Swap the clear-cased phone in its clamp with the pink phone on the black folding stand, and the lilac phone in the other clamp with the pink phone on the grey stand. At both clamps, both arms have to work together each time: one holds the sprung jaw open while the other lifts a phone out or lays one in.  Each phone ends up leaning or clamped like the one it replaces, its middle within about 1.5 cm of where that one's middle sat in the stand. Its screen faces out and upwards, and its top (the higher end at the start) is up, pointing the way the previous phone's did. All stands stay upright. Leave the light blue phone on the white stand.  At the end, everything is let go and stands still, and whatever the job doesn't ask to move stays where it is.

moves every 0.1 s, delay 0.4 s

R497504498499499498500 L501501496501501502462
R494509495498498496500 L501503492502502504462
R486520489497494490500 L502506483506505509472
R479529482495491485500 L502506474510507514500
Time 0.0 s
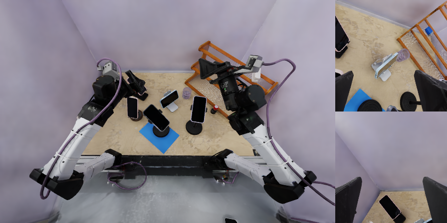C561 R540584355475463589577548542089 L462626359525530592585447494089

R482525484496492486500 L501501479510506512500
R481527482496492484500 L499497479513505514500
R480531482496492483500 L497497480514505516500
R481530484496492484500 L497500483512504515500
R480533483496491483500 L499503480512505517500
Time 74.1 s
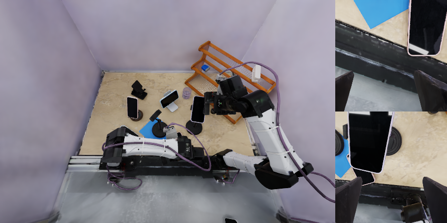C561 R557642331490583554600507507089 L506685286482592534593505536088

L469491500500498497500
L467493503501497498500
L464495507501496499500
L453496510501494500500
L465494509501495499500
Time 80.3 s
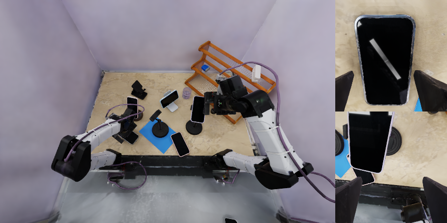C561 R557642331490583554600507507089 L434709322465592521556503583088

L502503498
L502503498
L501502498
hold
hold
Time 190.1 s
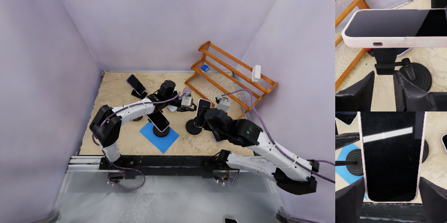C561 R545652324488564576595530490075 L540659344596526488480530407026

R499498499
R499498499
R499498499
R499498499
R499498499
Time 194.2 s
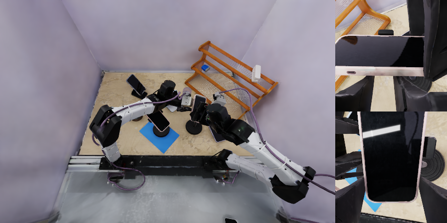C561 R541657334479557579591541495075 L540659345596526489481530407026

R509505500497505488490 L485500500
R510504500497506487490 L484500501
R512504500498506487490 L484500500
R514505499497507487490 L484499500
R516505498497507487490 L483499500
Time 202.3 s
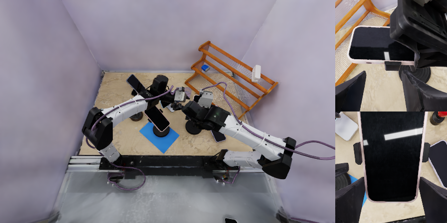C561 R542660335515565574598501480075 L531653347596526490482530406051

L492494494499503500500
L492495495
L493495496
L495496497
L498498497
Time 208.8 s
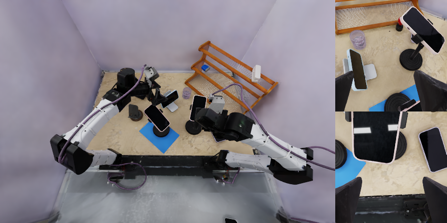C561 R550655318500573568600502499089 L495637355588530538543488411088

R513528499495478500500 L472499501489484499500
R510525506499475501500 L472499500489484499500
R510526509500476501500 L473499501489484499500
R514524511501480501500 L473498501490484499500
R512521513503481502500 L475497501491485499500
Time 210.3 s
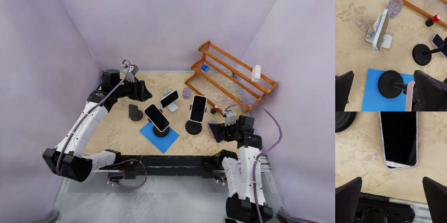C561 R583688315491584554598498520089 L471644358562550560578463450088

R496499514507496503500 L479505497494486500500
R495497510505497504500 L482507496495488500500
R494497508504497504500 L483507496495489500500
R494498506503497505500 L485509496495490500500
R494498506503498505500 L487509496495491500500
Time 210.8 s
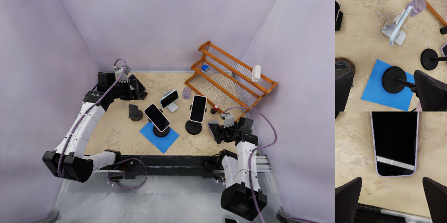C561 R586698317488585552597498525089 L461648359547560565588459474088

R495498505503498504500 L489508496496493500500
R496498503502498503500 L490508496497493500500
R497499502 L490508496497493501500
L489509496497493501500
L491505496498494500500
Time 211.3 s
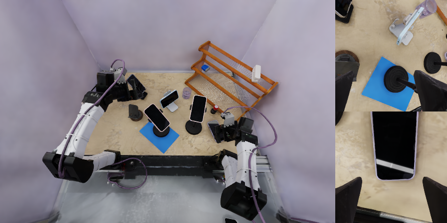C561 R585697319485583554596499527089 L457650359541563566590459484088

L492503496499495500500
L494501496499496500500
L495499497500497500500
L495499497
L496499497
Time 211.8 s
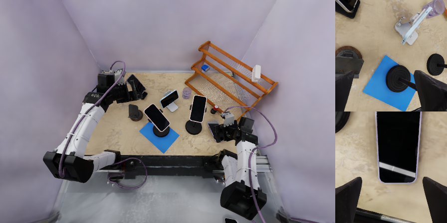C561 R584697320483582555596501528089 L455653359537565566591459490088

L496499497
L497500497
L498501499
L499502500
hold
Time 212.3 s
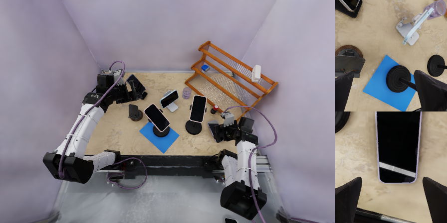C561 R584697320483582555596501529089 L454653358536565567591459492088

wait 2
R501506502
R502511505
R504518508
R505519511
R506517513503500498500
R505510514504500498500
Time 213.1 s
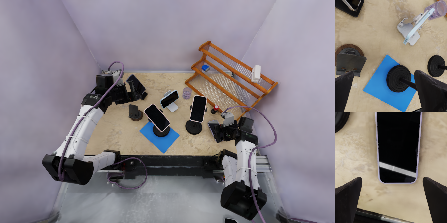C561 R584698319483582554596501528089 L454653358535565567591459493088

R505507512505500498500
R504505511504500498500
R503507507503500498500
R502507506
R501506505
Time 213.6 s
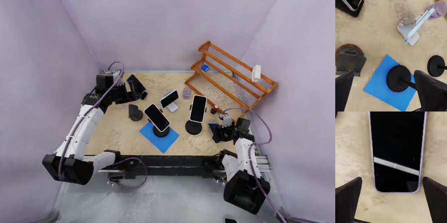C561 R585705321482583552596503528089 L454653358535565567591459493088

R501505505
R501505504
R501503504
R501501504
R501499504
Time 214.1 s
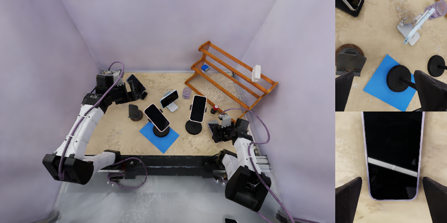C561 R586709322483583553596502528089 L454653358535566567591459493088

R500499503
R500499503
R500499502
hold
hold
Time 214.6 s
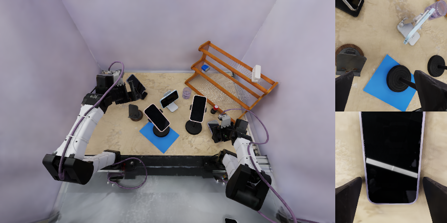C561 R586710323483582554596501528089 L454653358535566567591459493088

hold
hold
R499500500500500501460
R500500500500500501460
R500500500500500501460
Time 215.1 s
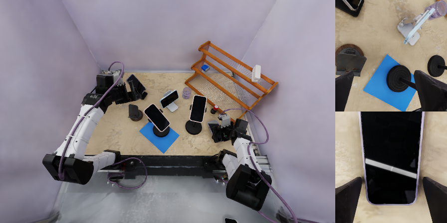C561 R586710323484582554596500529089 L454653358535566567591459493088

R500500500500500500460
R500499501500500500460
R499499501500500500460
R500500500
hold
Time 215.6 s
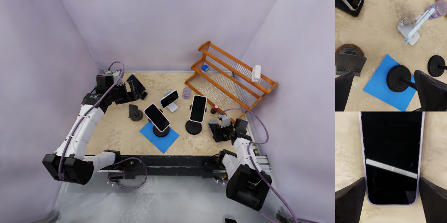C561 R586710323483582554596500528075 L454653358535566567591459493088

R500496503502500500490
R501493505
R501483506503499500490
R501474507504499500490
R503458503502496499490
R506445500500493497490
R509434490495489495490
R509433476489486495490
R502438463481486496490
R494443455476486497490
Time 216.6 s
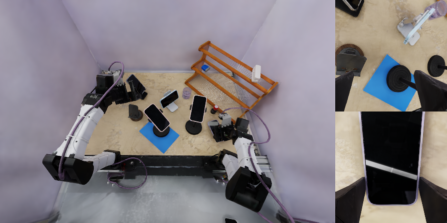C561 R587703323484583554596500529075 L454653358535566567591459493088

R482452451473487497490
R474457449472489496490
R467467449473490496490
R466473449474494495490
R470480451476499495490
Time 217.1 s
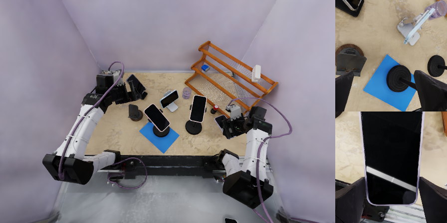C561 R590680319485589543592497539075 L454653358535566567591459493088

R468485460481500494490
R466487469486501493490
R464489478490500493490
R464492480492501493490
R465495480494502494490
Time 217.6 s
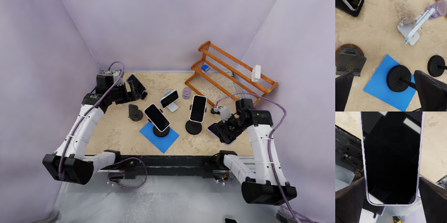C561 R577669305484598515583505556075 L454653358535566567591459493088

R464498479495501494490
R475496486497503496490
R474497488500503496490
R471499489501501497490
R463501485501497496490
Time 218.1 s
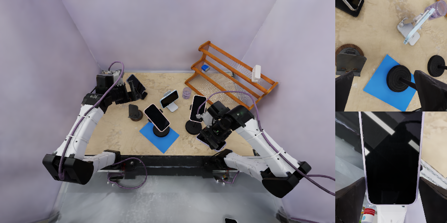C561 R561669297490600499575508566075 L454653358535566567591459493088

R459503482502495497490
R458504483504497498490
R459504484506498499490
R459503484508498500490
R459503485509498501490
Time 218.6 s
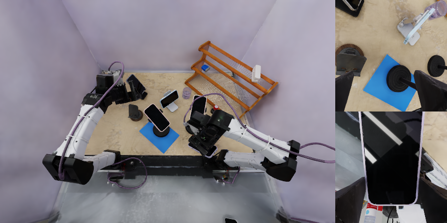C561 R547672289498600493569506572075 L454653358535566567591459493088

R459503485510497502490
R457502486512497503490
R456502488514497504490
R455501489516496505490
R454500493516496507490
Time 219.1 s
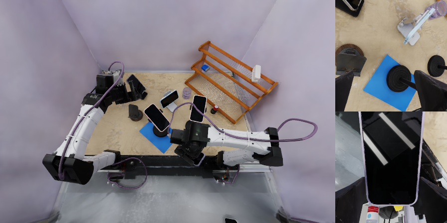C561 R532676280501600498561500579075 L454653358535566567591459493088

R452499497516496508490
R452497500516496509490
R450497508515497511490
R450496514514498512490
R449495519514498514490
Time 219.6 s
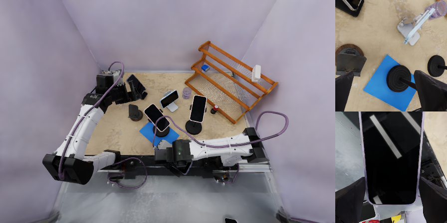C561 R516680272498599511554492584075 L454653358535566567591459493088

R459493519512499512490
R459492523511498512490
R457492527511498512490
R452492531511498513490
R457492530510499511490
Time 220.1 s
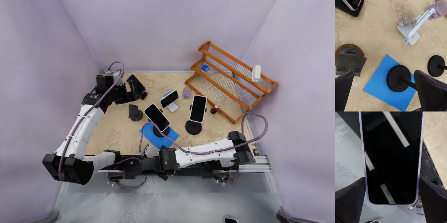C561 R499684272487597521552489584075 L454653358535566567591459493088

R457491532509499511490
R456490533509499512490
R451490536508499513490
R459490532508499512490
R459490534508499511490
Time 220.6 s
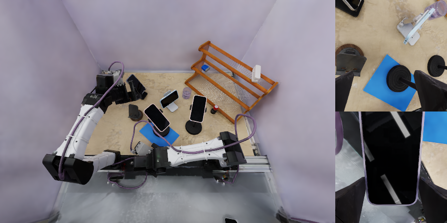C561 R487686277478594526552489585075 L454653358535566567591459493088

R459490535507499511490
R454490538507500512490
R452492542506501512490
R452493542505500512490
R453492539504500511490
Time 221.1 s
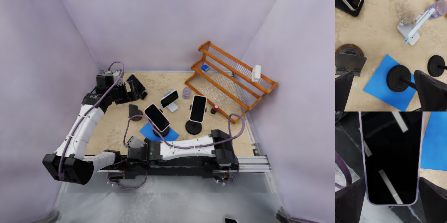C561 R475688285470591527552492585075 L454653358535566567591459493088

R452492538503499512490
R452491538503499512490
R454491537503499512490
R455492538503500511490
R455492539502500511490
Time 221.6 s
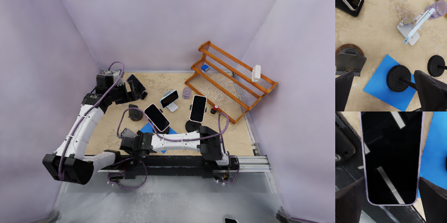C561 R461693298464588530555494583075 L454653358535566567591459493088

R456491538502501511490
R461496535502501510490
R468500531503501509490
R475498524503500507490
R482499516503499506490
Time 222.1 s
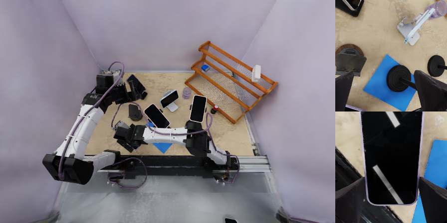C561 R449697308459586529556499583075 L454653358535566567591459493088

R486496512503499505490
R489493510503499505490
R490494510503499505490
R492497510503499504490
R493498510503499504490
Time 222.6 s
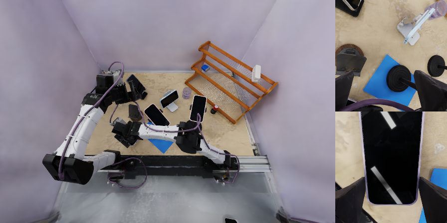C561 R443705314458586529558501582075 L454653358535566567591459493088

R495501510503500503490
R496502510503500502490
R496502510503500502490
R496499510503500502490
R496496510503500503490
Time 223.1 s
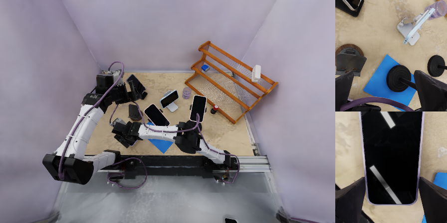C561 R442706314457586528557502582075 L454653358535566567591459493088

R495494511503500503490
R495494510503500503490
R495493511503500503490
R495493510503500503490
R496494510503500503490
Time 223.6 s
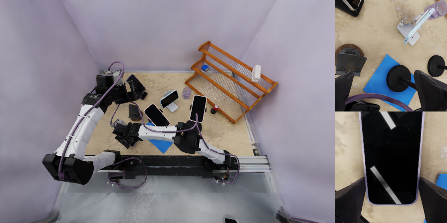C561 R442708314458586528557501582075 L454653358535566567591459493088

R497494508503500502490
R498495505
R499496502
R499496500
R499496500
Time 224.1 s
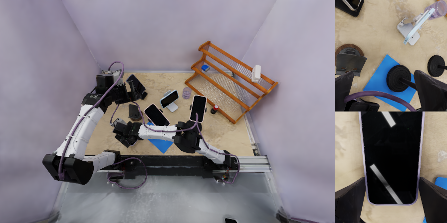C561 R441708316456585529557502582075 L454653358535566567591459493088

R499496500
R499496500
R499497500
R499497500
R499497499
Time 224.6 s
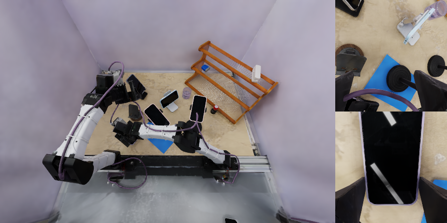C561 R441708317456585530557501582075 L454653358535566567591459493088

R499497500
R499497500
R499497500
R499497500
R499499500
R499501500
R499504500
R498507500
R498508500
R498508500
R499508500
R499509500
R500509500499500500515
R500509500499500500515
R502509499499500499515
